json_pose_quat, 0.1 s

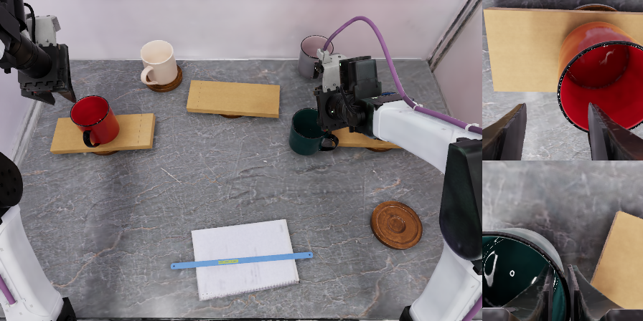R 482 -197 68, 66 20 -73, 29 -96 0, 9. L 477 391 159, 39 3 -92, 9 -100 0, 40. Camera 1 -5 718, 49 0 -87, 0 -100 -1
{"right": {"position": [0.482, -0.197, 0.068], "rotation": [0.054, -0.919, -0.138, -0.365], "gripper": 0.009}, "left": {"position": [0.477, 0.391, 0.159], "rotation": [0.008, -0.979, -0.047, -0.199], "gripper": 0.040}}

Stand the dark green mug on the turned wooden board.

{"right": {"position": [0.483, -0.197, 0.080], "rotation": [0.055, -0.918, -0.138, -0.367], "gripper": 0.000}, "left": {"gripper": 0.041}}
